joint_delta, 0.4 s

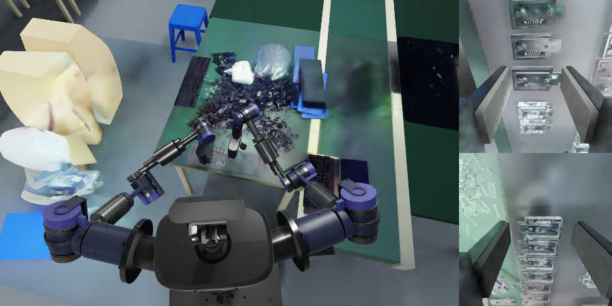R joints 141 -93 -103 -65 13 112 140, 506 -89 25, 3 6 -100, -95 31 -1, 48. L joints 36 99 -44 -64 -37 103 -137, 478 39 27, -2 -6 -100, 95 -31 0, 38. Camera -179 -49 1296, 47 -1 -88, -6 -100 -2

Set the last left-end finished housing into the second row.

R495500498506500489499494 L499495518509488485489515
